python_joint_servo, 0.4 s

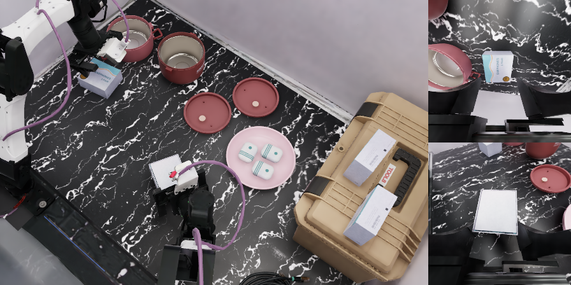R joints 33 93 22 50 -33 -7, 255 -32 53, 36 88 -32, 92 -39 -6, 85. L joints 13 120 110 -82 17 93, 386 383 108, 5 -30 -95, -98 -20 2, 91. Camera -17 -356 1131, 37 27 -89, 63 -77 3
right.servo_j([0.576, 1.615, 0.382, 0.867, -0.572, -0.129])
right.gripper.move(0.085)
left.servo_j([0.234, 2.093, 1.913, -1.427, 0.295, 1.619])
left.gripper.move(0.091)

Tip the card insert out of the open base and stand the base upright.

right.servo_j([0.672, 1.713, 0.487, 1.006, -0.551, 0.100])
right.gripper.move(0.079)
left.servo_j([0.234, 2.080, 1.913, -1.433, 0.296, 1.617])
left.gripper.move(0.092)
